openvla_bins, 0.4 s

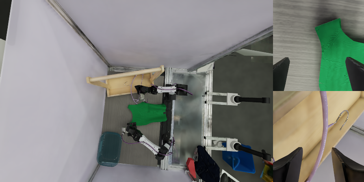R 5 -40 1157, -75 4 66, -66 -13 -74, 46. L -42 416 1159, -38 9 92, -5 -100 8, 81. Camera 1258, 0 -6 -100

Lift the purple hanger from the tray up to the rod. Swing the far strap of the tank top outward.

102 123 143 125 124 123 128 114 122 146 129 129 126 229
